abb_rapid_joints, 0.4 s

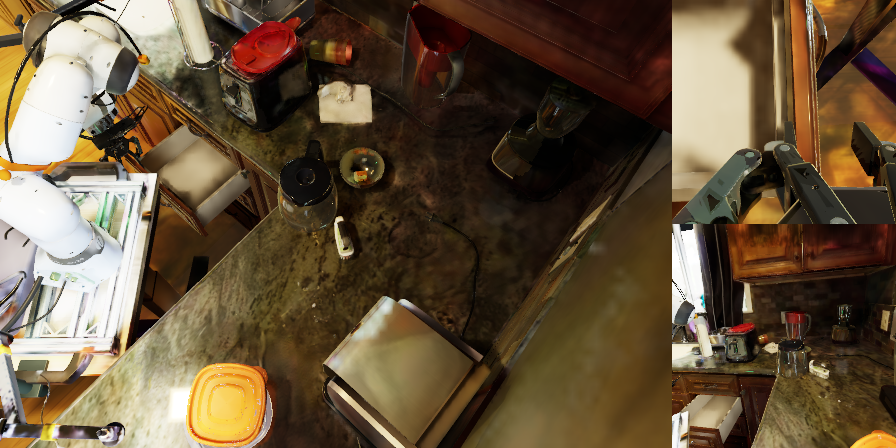R joints 59 57 36 -121 -65 122 10, -27 388 145, 33 -36 -88, -70 -72 3, 46. Camera 635 -477 1446, 1 45 -90, 100 -2 0
MoveAbsJ [58.7,57.3,35.8,-121.3,-65.4,121.7,10.2], vmax, fine, tool0;
g_MoveTo 45.9;

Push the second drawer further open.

MoveAbsJ [58.6,58.2,36.1,-120.5,-65.1,121.7,9.9], vmax, fine, tool0;
g_MoveTo 45.7;
